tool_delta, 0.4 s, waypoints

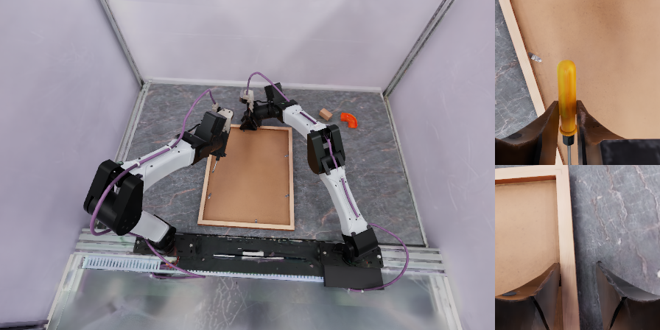R -14 880 681, -88 46 11, 14 2 99, 36. L -87 792 504, 22 74 64, 95 1 -33, 16. Camera 910, 1 88 48, 100 -1 0

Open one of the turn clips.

R515480370498495502501 L579512553462509538484
